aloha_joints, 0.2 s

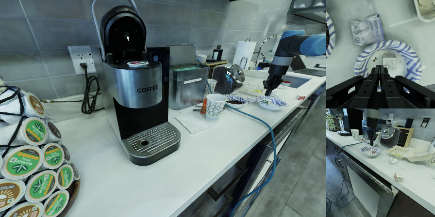R joints -216 -65 89 -114 -90 -21, 595 -267 80, 0 0 -100, -26 -97 0, 1. Camera 364 613 353, 72 -50 -48, -57 -82 0
[-3.769, -1.131, 1.555, -1.998, -1.576, -0.367, 0.01]

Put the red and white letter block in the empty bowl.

[-3.771, -1.130, 1.554, -1.996, -1.574, -0.370, 0.48]
